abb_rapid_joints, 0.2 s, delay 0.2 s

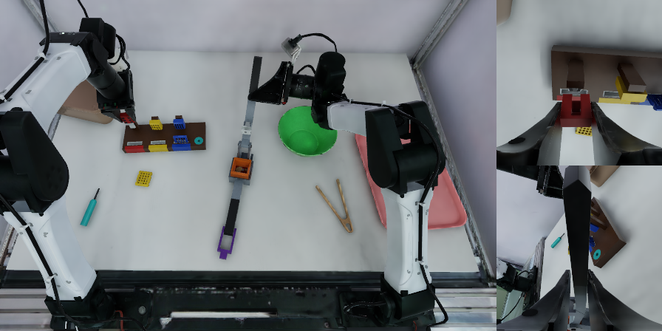R joints 13 137 90 47 -66 53, 489 -22 139, 18 98 -1, 60 -12 -79, 12. L joints -1 123 107 -59 -3 -8, 451 305 101, 28 4 -96, 14 -99 0, 27. Camera 1 4 715, 44 -2 -90, 0 -100 2
T_ROB_R: MoveAbsJ [13.0,137.3,89.8,47.3,-66.0,52.7], vmax, fine, tool0;
T_ROB_R: g_MoveTo 11.9;
T_ROB_L: MoveAbsJ [-1.1,122.8,107.5,-58.8,-2.7,-8.2], vmax, fine, tool0;
T_ROB_L: g_MoveTo 26.8;

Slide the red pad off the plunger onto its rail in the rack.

T_ROB_R: MoveAbsJ [12.7,137.5,90.2,47.2,-66.0,53.0], vmax, fine, tool0;
T_ROB_R: g_MoveTo 0.0;
T_ROB_L: MoveAbsJ [-1.1,121.6,106.7,-60.5,-2.2,-8.3], vmax, fine, tool0;
T_ROB_L: g_MoveTo 16.4;
